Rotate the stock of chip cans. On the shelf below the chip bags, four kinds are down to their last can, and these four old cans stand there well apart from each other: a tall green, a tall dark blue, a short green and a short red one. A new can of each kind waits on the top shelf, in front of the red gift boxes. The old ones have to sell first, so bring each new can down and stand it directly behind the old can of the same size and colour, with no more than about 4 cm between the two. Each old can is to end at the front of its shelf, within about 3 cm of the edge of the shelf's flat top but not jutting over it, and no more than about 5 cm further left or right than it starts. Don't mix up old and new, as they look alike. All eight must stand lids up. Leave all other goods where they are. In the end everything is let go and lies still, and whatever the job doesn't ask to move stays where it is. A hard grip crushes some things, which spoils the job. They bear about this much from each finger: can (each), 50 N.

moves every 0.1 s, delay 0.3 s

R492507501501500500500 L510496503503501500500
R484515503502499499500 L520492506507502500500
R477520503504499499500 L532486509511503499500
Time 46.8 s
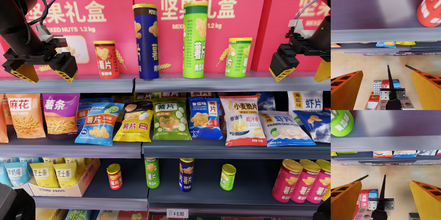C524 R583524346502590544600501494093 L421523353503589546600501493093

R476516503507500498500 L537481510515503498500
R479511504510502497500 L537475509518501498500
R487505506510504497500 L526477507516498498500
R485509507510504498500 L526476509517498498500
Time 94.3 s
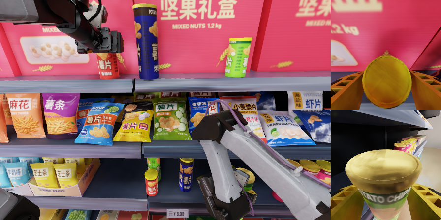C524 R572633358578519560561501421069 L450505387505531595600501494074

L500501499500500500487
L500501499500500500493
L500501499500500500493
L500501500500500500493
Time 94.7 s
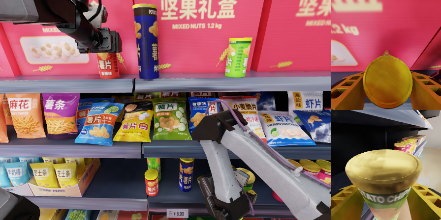C524 R572633358578519560561501421069 L450505387505531595600501494066

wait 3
L500494499
L500486499
L499480499
L499473500
L502472494
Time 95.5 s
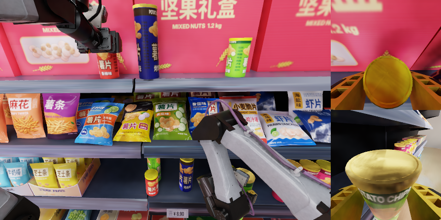C524 R572633358578519560561501421069 L450505387505531595600501494066

L505475487
L508483474501499500490
L510484462503498500490
L508480452505496498490
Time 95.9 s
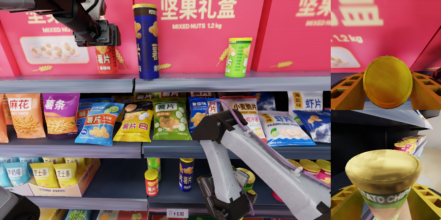C524 R572633358578519560561501421069 L449500387505532595600501494066

L499480459506494497490
L496489461505493497490
L497500463503493498490
L500506466501494499490
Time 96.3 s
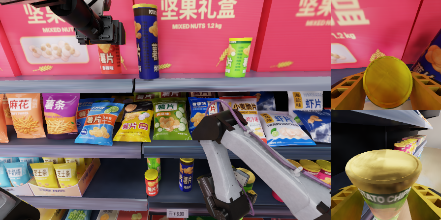C524 R572633358578519560561501421069 L455499378509533594599503490066

L499506469502494498490
L496508473503492498490
L499520477502492498490
L502526482502491498490
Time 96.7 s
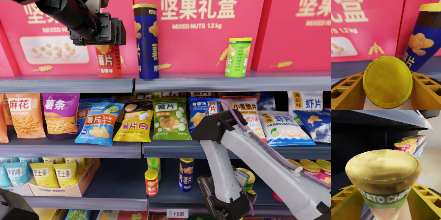C524 R572633358578519560561501421069 L459499365509531595599503490066

L500521489503491497490
L501518495504491495490
L501516498506490494490
L504519499507490493490
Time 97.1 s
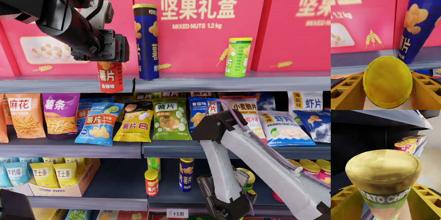C524 R572633358578519560561501421069 L462510357507534594599506490066

L503512499507491493490
L503512502507491493490
L503514504507491493490
L506524504506491494490
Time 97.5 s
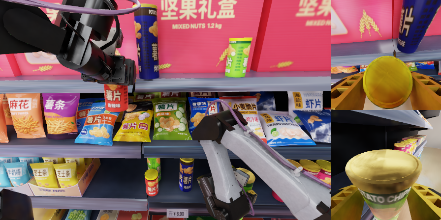C524 R572633358578519560561501421069 L465523355503537593599509494066

L506520504505492495490
L507521505505492495490
L506521506506492494490
L507528506506492495490
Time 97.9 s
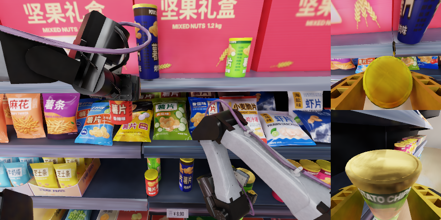C524 R572633358578519560561501421069 L467533355500536593600508497066

L505522505505493496490
L505521506505493495490
L505521506506492494490
L505529505505492495490
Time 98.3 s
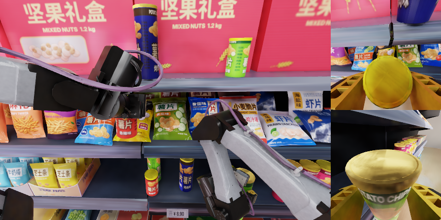C524 R572633358578519560561501421069 L469545355496537593600509500066

L505524504505493496490
L503522504505493495490
L503522505506492495490
L502530504505492495490
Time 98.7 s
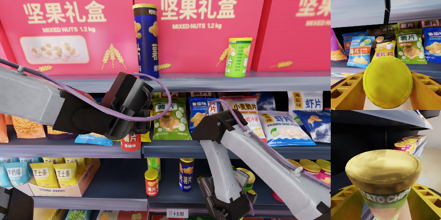C524 R572633358578519560561501421069 L471557356494538592599510503066

L502525503505493496490
L500524503505493496490
L501523504506493495490
L500531503505493496490
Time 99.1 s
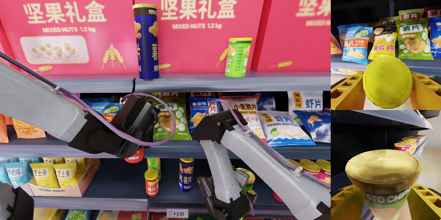C524 R572633358578519560561501421069 L472567356491539592599510505066

L499526502505494497490
L498525502505494496490
L498524503506493495490
L497531503505493496490
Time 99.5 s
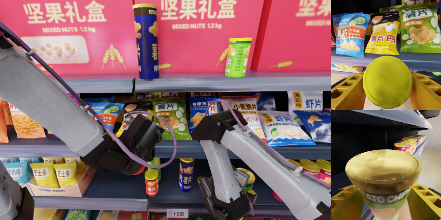C524 R572633358578519560561501421069 L472582356488541591599511508066

L496526502505494497490
L495525503505494497490
L495526504506494496490
L494526505505493497490
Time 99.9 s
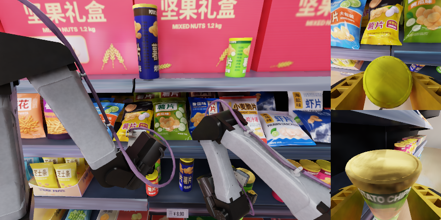C524 R572633358578519560561501421069 L472594356486542590599511510066

L492529506504493497490
L492529508505493496490
L493526510505493496490
L493528513505493496490
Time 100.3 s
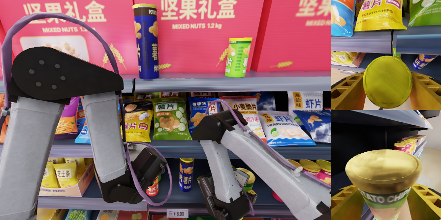C524 R572633358578519560561501421069 L471605355485543589599513511066

L494528516505494495490
L495525516505495495490
L492528517504496496490
L492529519504497496490
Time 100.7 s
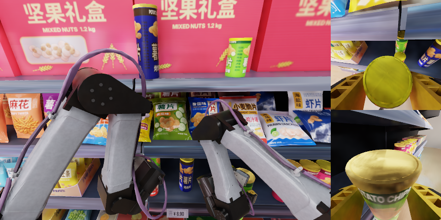C524 R572633358578519560561501421069 L468617356482544588598513514066

L491534522503497497490
L493526518502498498490
L492523521503498498490
L491523525503499498490
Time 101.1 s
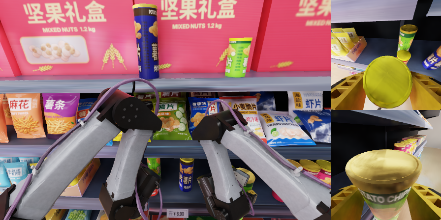C524 R572633358578519560561501421069 L465628360479544587598510518066

L486530529
L486525522
L486519525
L488516530503502500490
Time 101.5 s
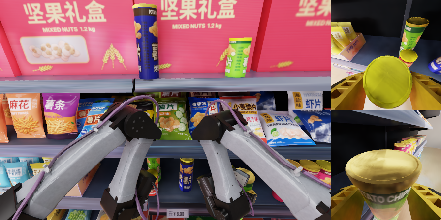C524 R572633358578519560561501421069 L462637366478544587598508520066

L485518537504502499490
L485516529503502500490
L485513528502503501490
L486511531503505501490
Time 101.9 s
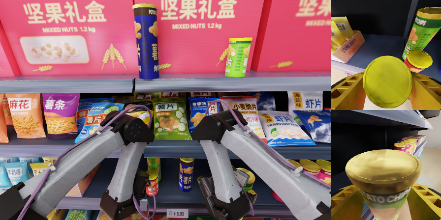C524 R572633358578519560561501421069 L457644375478544587597507521066

L484511538504505500490
L484510531503504500490
L484509529503506500490
L485508530504508500490
